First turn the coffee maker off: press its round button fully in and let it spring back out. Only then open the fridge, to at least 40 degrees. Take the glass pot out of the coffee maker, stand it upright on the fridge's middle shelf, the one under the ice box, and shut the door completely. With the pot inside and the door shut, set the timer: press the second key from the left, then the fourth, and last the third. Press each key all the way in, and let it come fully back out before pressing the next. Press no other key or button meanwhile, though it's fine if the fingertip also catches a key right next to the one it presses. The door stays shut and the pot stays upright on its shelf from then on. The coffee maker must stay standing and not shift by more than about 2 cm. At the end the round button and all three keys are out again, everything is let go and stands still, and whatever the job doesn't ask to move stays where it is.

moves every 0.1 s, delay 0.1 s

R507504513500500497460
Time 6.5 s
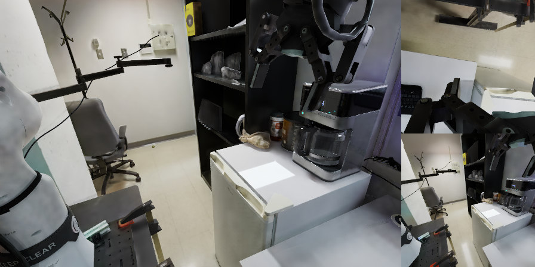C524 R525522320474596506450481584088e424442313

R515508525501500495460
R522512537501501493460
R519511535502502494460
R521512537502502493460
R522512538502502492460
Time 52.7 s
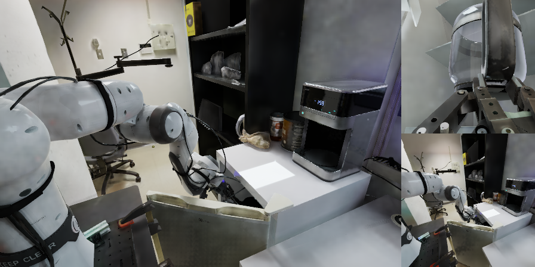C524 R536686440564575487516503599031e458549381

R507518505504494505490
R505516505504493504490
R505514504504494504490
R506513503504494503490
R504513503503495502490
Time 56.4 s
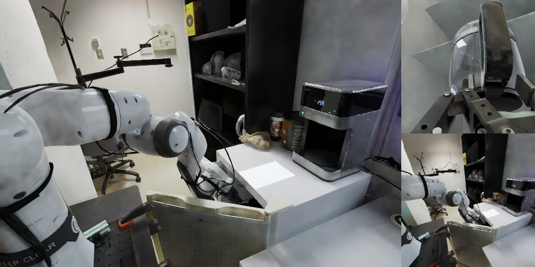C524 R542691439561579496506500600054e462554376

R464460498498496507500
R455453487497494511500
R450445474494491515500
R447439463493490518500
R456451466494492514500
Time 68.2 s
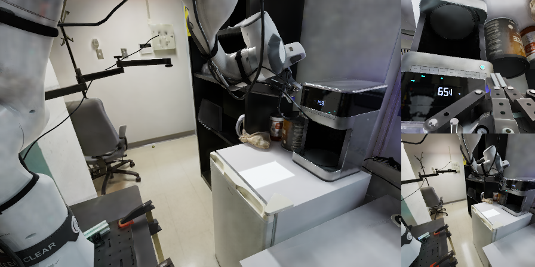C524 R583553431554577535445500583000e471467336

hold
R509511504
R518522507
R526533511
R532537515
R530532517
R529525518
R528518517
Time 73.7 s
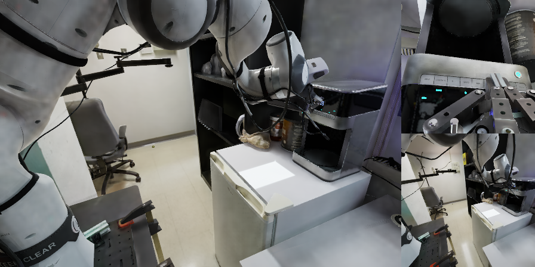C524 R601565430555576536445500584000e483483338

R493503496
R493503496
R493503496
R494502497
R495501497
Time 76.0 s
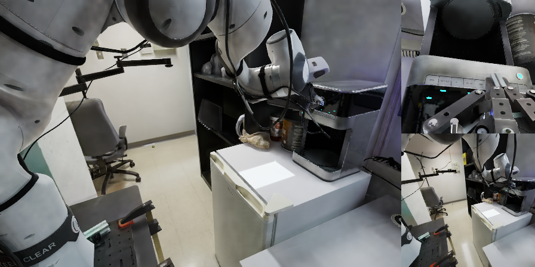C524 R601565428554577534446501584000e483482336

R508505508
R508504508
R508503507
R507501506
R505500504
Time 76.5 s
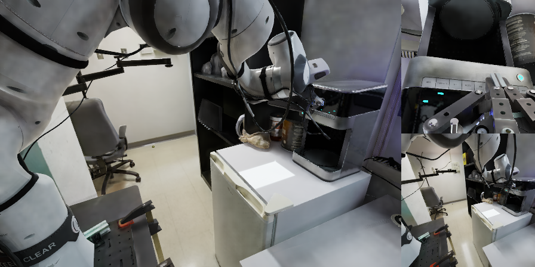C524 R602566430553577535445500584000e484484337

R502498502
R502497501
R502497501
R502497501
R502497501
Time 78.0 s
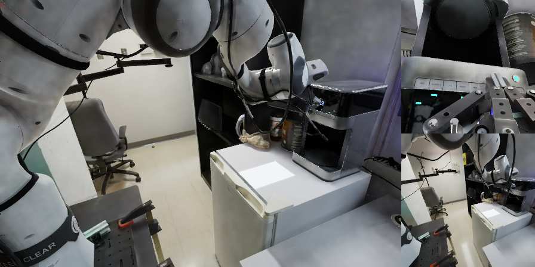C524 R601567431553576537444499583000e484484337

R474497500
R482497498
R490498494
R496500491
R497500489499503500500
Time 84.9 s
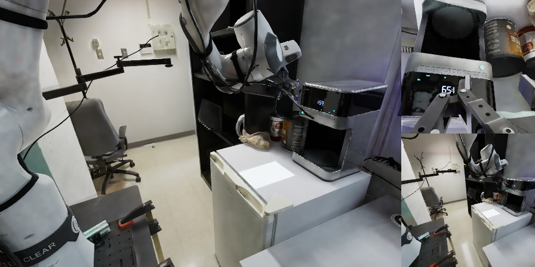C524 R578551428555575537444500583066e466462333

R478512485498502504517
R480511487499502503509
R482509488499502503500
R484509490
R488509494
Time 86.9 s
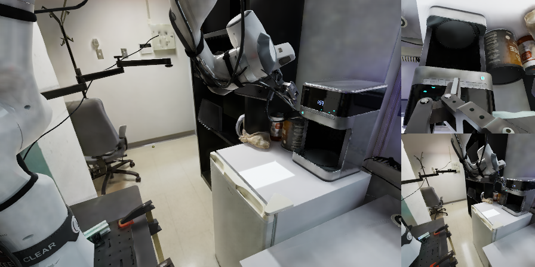C524 R572553423554577535446500584087e463459331

hold
hold
hold
hold
hold
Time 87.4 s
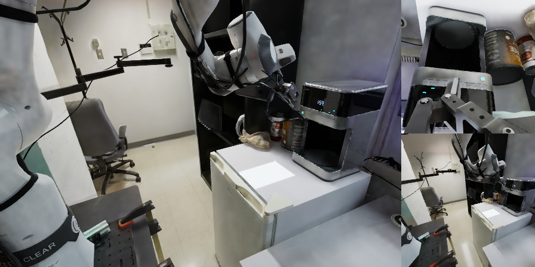C524 R572554424554577535446499584087e463459331

hold
hold
hold
hold
hold
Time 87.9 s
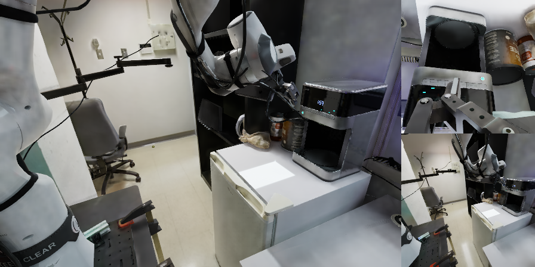C524 R572554424554577535446499584087e463459331

hold
hold
hold
hold
hold
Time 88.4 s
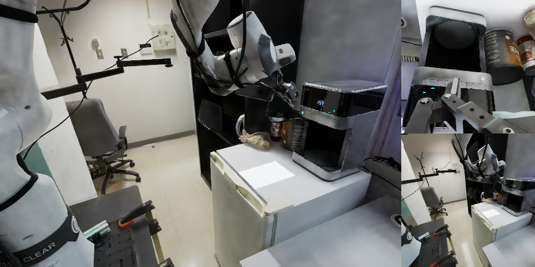C524 R572554424554577535446499584087e463459331

done
